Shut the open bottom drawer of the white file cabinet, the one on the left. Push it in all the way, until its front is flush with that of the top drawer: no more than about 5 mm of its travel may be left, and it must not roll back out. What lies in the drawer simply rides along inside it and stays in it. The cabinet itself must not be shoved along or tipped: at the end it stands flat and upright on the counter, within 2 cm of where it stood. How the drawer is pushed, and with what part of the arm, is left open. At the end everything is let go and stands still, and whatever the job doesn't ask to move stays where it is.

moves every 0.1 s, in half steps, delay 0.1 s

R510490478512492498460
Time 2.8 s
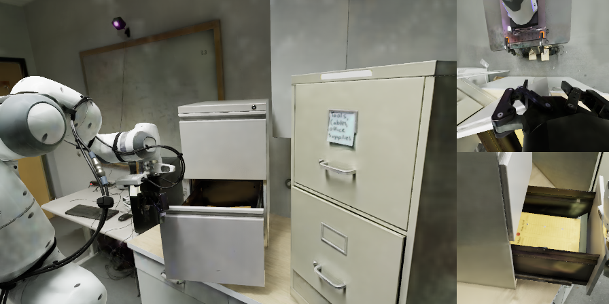C513 R429611458505597476421518559083e399511363

R519478456526484496460
R545480443536476493460
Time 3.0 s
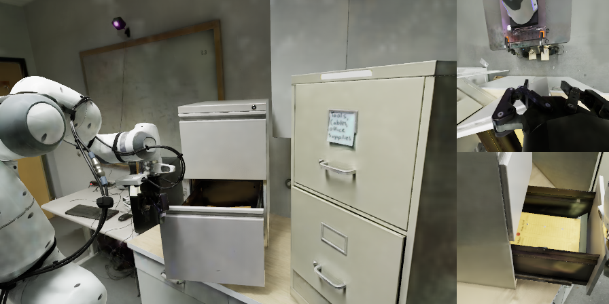C513 R430611458505597478421517558077e398511362

R563482433544472491460
R573494439548470491460
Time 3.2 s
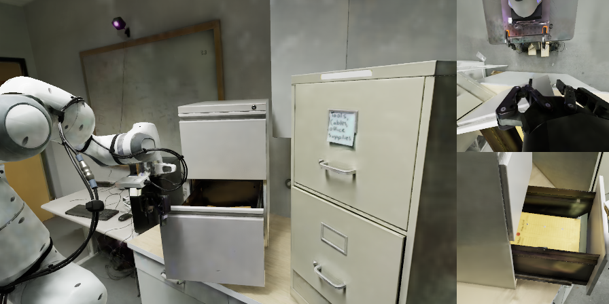C513 R434610456508599486418514555058e396512355

R579506447550468491460
R579518461548468493460
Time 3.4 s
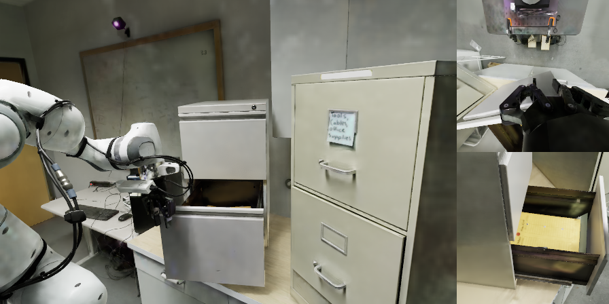C513 R440610452511599498414510550040e392514346

R580524473548466493465
R580526489546466493474
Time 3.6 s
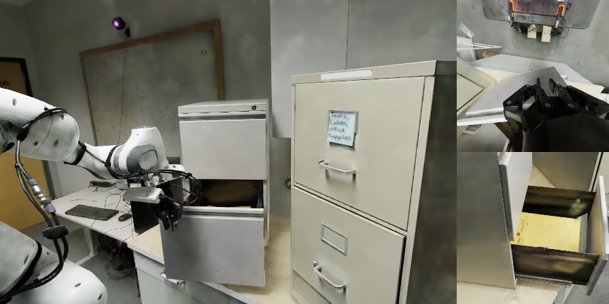C513 R448611450512599511411506545022e390516339

R578528501546466491483
R570526521546468493492
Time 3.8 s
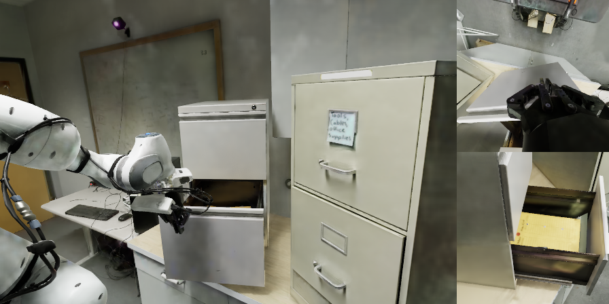C513 R455614449513596523408504538004e391517336

R563524537544468493500
R541516551534474495500
